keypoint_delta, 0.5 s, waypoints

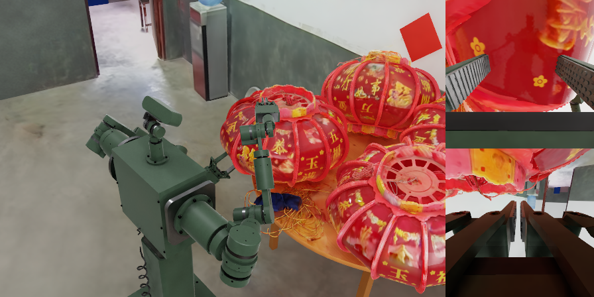R 181 840 1592, 3 18 98, -100 5 3, 5. L 51 1162 1618, 79 -56 27, -53 -83 -18, 84. Base. Head 0 34. Camera 1298, 0 56 83, 100 0 0

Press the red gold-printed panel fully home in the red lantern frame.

R510502520510499499501498500 L500499500498496499503504501 B500500500 E500500
